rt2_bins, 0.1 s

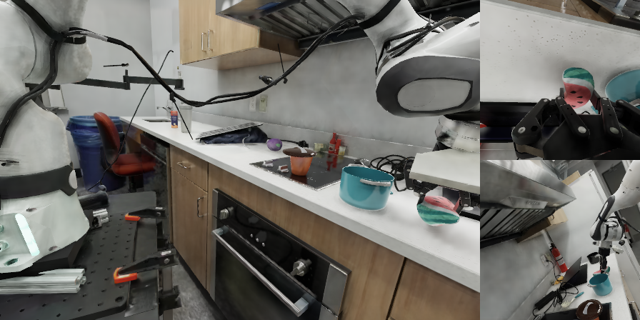R 725 -253 51, 43 25 -87, -46 89 3, 51. Camera 200 -465 233, 37 89 -26, 93 -37 5

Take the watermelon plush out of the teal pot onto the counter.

0 128 128 126 128 128 128 205
